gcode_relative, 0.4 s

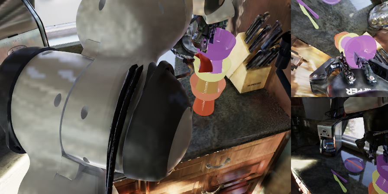R 445 -384 322, 17 -20 -96, 62 -73 27, 34. Camera -201 -12 860, 67 -20 -72, -29 -96 0

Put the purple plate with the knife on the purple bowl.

G91 G1 X17.8 Y49.2 Z0.2 A-1.4 B-1.0 C8.5 S28.7
